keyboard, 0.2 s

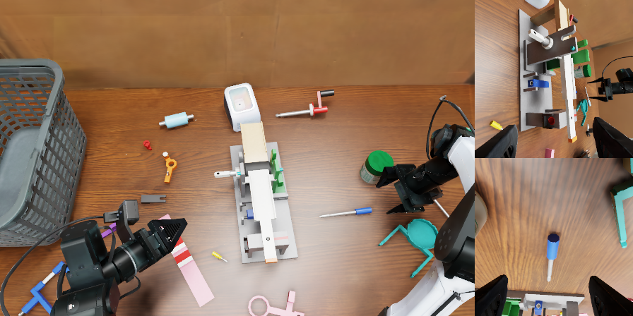R 368 783 310, -37 93 -5, 18 2 -98, 68. L -137 663 196, 63 45 63, 54 -84 5, 60. Camera 866, -1 88 48, 100 1 0

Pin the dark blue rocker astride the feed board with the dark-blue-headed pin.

R> d1 f1 s1 L> x1
